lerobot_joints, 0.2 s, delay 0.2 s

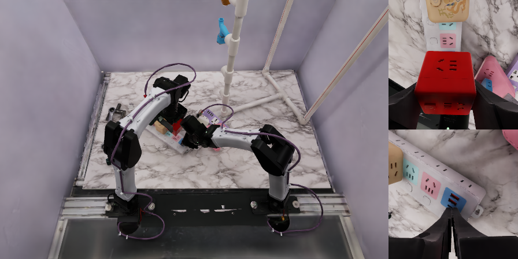R joints 53 111 71 -14 10 70, 282 80 46, 48 36 -80, -22 -83 -51, 0. L joints -31 110 104 -82 -11 -83, 316 117 153, 14 16 -98, 79 -61 1, 60. Camera -168 40 952, 50 -1 -87, -1 -100 0
{"right_j1.pos": 53.1, "right_j2.pos": 111.0, "right_j3.pos": 71.2, "right_j4.pos": -14.1, "right_j5.pos": 10.2, "right_j6.pos": 69.9, "right_grip.pos": 0, "left_j1.pos": -30.9, "left_j2.pos": 110.2, "left_j3.pos": 104.3, "left_j4.pos": -81.9, "left_j5.pos": -11.0, "left_j6.pos": -83.1, "left_grip.pos": 69}

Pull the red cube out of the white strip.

{"right_j1.pos": 53.1, "right_j2.pos": 112.1, "right_j3.pos": 69.7, "right_j4.pos": -16.4, "right_j5.pos": 10.6, "right_j6.pos": 69.6, "right_grip.pos": 0, "left_j1.pos": -31.1, "left_j2.pos": 109.3, "left_j3.pos": 104.2, "left_j4.pos": -81.9, "left_j5.pos": -11.6, "left_j6.pos": -83.6, "left_grip.pos": 21}
